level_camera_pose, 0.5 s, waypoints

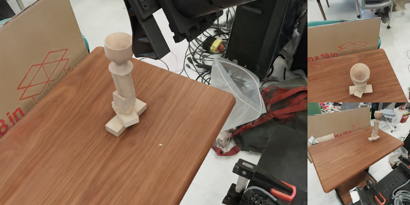R 6 337 443, -60 59 53, 66 0 75, 74. Camera 572, 0 72 69, 100 0 0
R502584361440559553566500575074

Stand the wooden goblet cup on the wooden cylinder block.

R502583361439559553566500575074
